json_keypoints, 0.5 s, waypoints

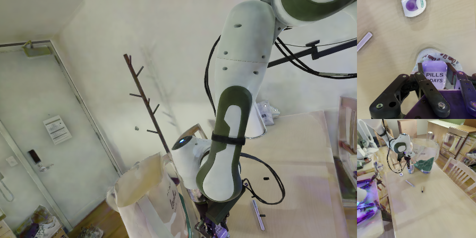R 546 136 98, 0 0 -100, 36 93 0, 44. Camera 258 520 623, 56 -80 -24, -81 -46 -37
{"arm": {"points": [546.6, 135.7, 217.6, 534.4, 106.1, 97.6, 557.6, 165.8, 97.6]}}

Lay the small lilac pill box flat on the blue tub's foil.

{"arm": {"points": [546.7, 133.7, 217.9, 542.2, 122.6, 97.9, 551.0, 144.9, 97.9]}}
